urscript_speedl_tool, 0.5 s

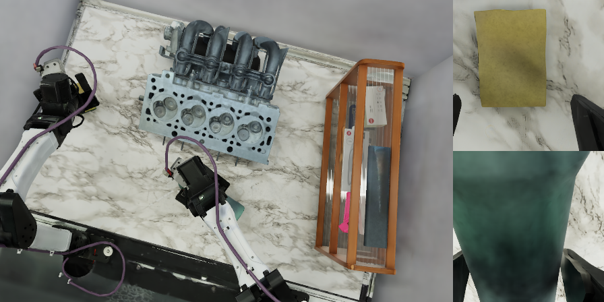R -52 1003 6, -18 98 13, 60 0 80, 70. L -459 984 295, -27 73 63, 93 1 38, 87. Camera 1072, 0 99 14, 100 0 0

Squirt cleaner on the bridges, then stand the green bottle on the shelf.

speedl(in_tool([0.067, 0.103, -0.066, -0.37, 0.03, -0.24]), a=5) # right
rq_move(139) # right
speedl(in_tool([0.000, 0.000, 0.000, 0.00, 0.00, 0.00]), a=5) # left
rq_move(0) # left
